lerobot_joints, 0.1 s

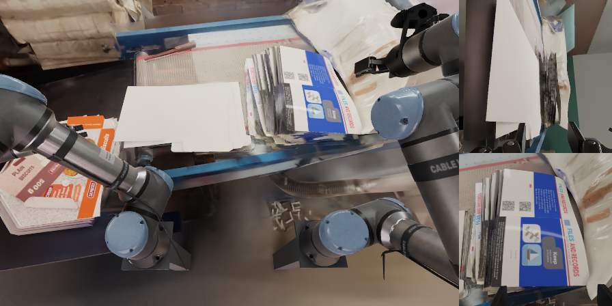R joints -73 -52 -111 -76 80 16, 375 -379 447, 52 -2 -85, -4 -100 -1, 88. L joints -16 -125 -94 -128 49 86, 401 582 136, 43 -89 -17, 0 -19 98, 46. Camera -130 19 941, 47 -1 -88, -1 -100 0
{"right_j1.pos": -73.1, "right_j2.pos": -52.4, "right_j3.pos": -111.0, "right_j4.pos": -76.3, "right_j5.pos": 80.4, "right_j6.pos": 16.5, "right_grip.pos": 100, "left_j1.pos": -15.9, "left_j2.pos": -125.1, "left_j3.pos": -93.5, "left_j4.pos": -128.4, "left_j5.pos": 49.1, "left_j6.pos": 86.0, "left_grip.pos": 53}

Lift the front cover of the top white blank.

{"right_j1.pos": -73.1, "right_j2.pos": -52.4, "right_j3.pos": -111.0, "right_j4.pos": -76.3, "right_j5.pos": 80.4, "right_j6.pos": 16.5, "right_grip.pos": 100, "left_j1.pos": -15.9, "left_j2.pos": -138.2, "left_j3.pos": -88.3, "left_j4.pos": -133.5, "left_j5.pos": 48.8, "left_j6.pos": 89.6, "left_grip.pos": 51}
